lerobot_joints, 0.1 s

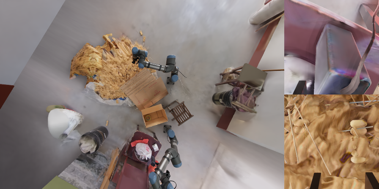R joints -94 -118 -48 -100 94 205, 690 -636 391, 7 6 -100, 49 87 8, 43. L joints 119 -71 27 -242 96 29, 298 758 578, 30 4 -95, 3 100 6, 72. Camera 536 -86 1701, 0 -4 -100, -100 -8 0
{"right_j1.pos": -93.7, "right_j2.pos": -117.8, "right_j3.pos": -48.5, "right_j4.pos": -100.2, "right_j5.pos": 93.5, "right_j6.pos": 204.8, "right_grip.pos": 50, "left_j1.pos": 118.9, "left_j2.pos": -71.2, "left_j3.pos": 26.9, "left_j4.pos": -242.0, "left_j5.pos": 96.0, "left_j6.pos": 29.3, "left_grip.pos": 83}

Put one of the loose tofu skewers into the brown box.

{"right_j1.pos": -93.7, "right_j2.pos": -117.8, "right_j3.pos": -48.5, "right_j4.pos": -100.2, "right_j5.pos": 93.5, "right_j6.pos": 204.8, "right_grip.pos": 50, "left_j1.pos": 119.7, "left_j2.pos": -70.7, "left_j3.pos": 26.4, "left_j4.pos": -241.7, "left_j5.pos": 96.5, "left_j6.pos": 29.1, "left_grip.pos": 83}
